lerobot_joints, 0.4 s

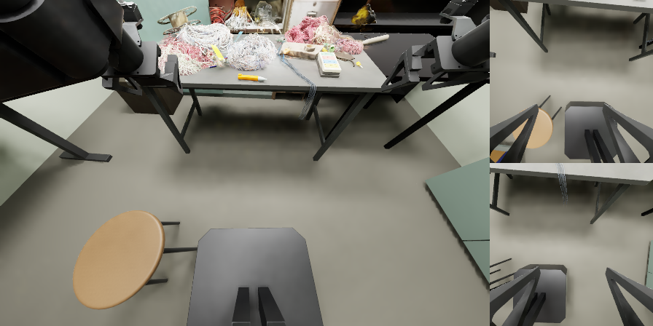R joints -61 67 48 -113 -71 -39 88, 545 -368 203, 42 1 -91, 1 -100 -1, 99. L joints 89 -51 -84 123 76 73 -82, 545 234 205, 42 1 -91, 1 -100 -1, 99. Torso joints 140. Base. Camera 219 27 396, 51 1 -86, -1 -100 -1
{"right_j1.pos": -60.7, "right_j2.pos": 66.9, "right_j3.pos": 47.6, "right_j4.pos": -113.5, "right_j5.pos": -70.7, "right_j6.pos": -39.0, "right_j7.pos": 88.3, "right_grip.pos": 99, "left_j1.pos": 89.2, "left_j2.pos": -50.7, "left_j3.pos": -84.0, "left_j4.pos": 123.5, "left_j5.pos": 75.8, "left_j6.pos": 72.7, "left_j7.pos": -82.4, "left_grip.pos": 99, "t1.pos": 140.0, "forward.pos": 0.0, "left.pos": 0.0, "turn_left.pos": 0.0}

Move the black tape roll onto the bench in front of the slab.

{"right_j1.pos": -60.7, "right_j2.pos": 66.9, "right_j3.pos": 47.6, "right_j4.pos": -113.5, "right_j5.pos": -70.7, "right_j6.pos": -39.0, "right_j7.pos": 88.3, "right_grip.pos": 100, "left_j1.pos": 89.2, "left_j2.pos": -50.7, "left_j3.pos": -84.0, "left_j4.pos": 123.5, "left_j5.pos": 75.8, "left_j6.pos": 72.7, "left_j7.pos": -82.4, "left_grip.pos": 99, "t1.pos": 140.0, "forward.pos": 19.7, "left.pos": 3.4, "turn_left.pos": 0.0}
